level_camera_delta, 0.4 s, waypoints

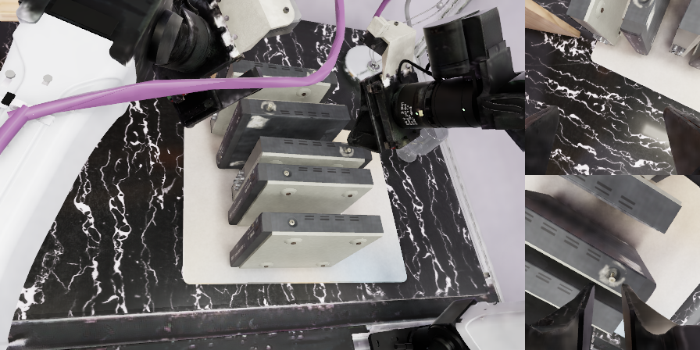R 292 457 345, -34 83 45, 80 0 61, 23. L 46 399 349, 56 65 51, 49 24 -84, 86. Camera 697, 26 85 46, 96 -29 0

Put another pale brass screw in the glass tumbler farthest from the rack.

R504537500490501491499 L500500500500500500501
